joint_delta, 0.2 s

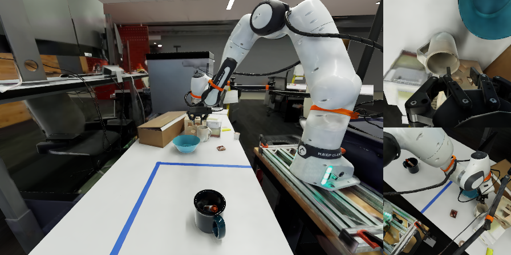R joints -50 30 -1 -115 -37 158 74, 403 -524 140, -2 -36 -93, 100 -3 0, 45. Camera 498 482 496, -5 -93 -36, -100 6 -1

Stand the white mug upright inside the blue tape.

R496521501514507506500501
